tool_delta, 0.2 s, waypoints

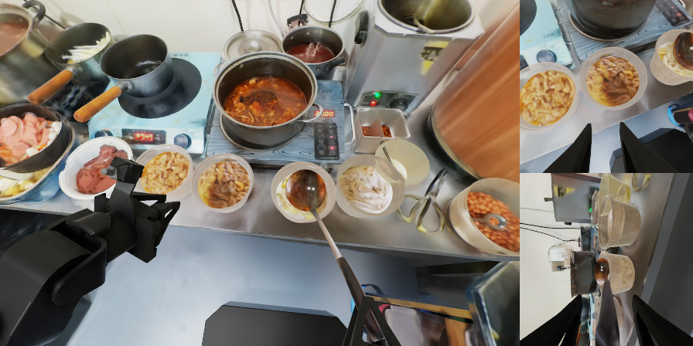R 149 411 -42, 16 27 95, 7 96 -28, 49. L -172 364 119, 31 71 63, 90 0 -43, 27. Camera 552, -3 90 43, 100 4 0

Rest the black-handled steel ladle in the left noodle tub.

R507501495499499499501 L500500500500500500501
